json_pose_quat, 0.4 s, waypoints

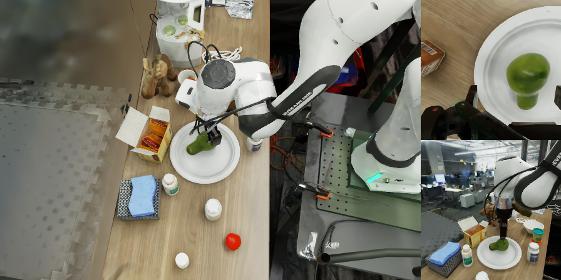R 533 66 91, 14 -14 -98, -59 79 -20, 83. Camera 387 543 1000, 12 -43 -89, -97 -26 0
{"arm": {"position": [0.533, 0.066, 0.091], "rotation": [0.042, -0.314, 0.944, -0.090], "gripper": 0.083}}

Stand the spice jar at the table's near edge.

{"arm": {"position": [0.602, -0.047, 0.154], "rotation": [0.009, -0.235, 0.972, -0.014]}}
